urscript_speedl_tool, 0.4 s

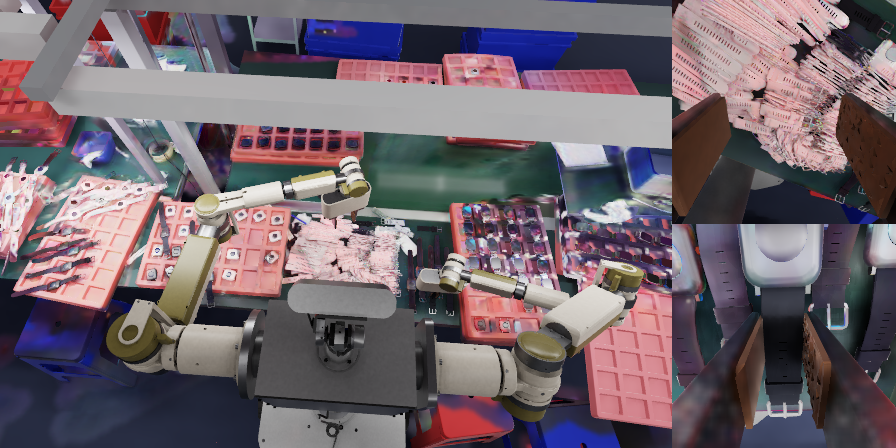R 353 1315 432, 0 100 0, 100 -1 -9, 19. L 37 1128 621, -2 100 -1, 93 2 38, 59. Camera 1357, 1 88 47, 100 -1 0

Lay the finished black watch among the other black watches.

speedl(in_tool([-0.011, 0.000, 0.043, 0.00, 0.00, 0.00]), a=5) # right
rq_move(213) # right
speedl(in_tool([0.000, 0.000, 0.000, 0.00, 0.00, 0.00]), a=5) # left
rq_move(74) # left
